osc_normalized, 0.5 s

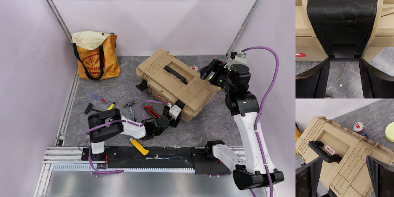R 306 -255 354, 95 8 -32, -6 -92 -40, 82. L 211 -125 106, 72 -67 -20, -68 -73 -2, 50. Camera -166 9 954, 49 3 -87, 1 -100 -3

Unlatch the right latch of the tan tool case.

[0.000, 0.000, 0.000, 0.000, 0.000, 0.000, -1.00, -0.117, 0.120, 0.082, 0.000, 0.000, 0.000, -0.06]
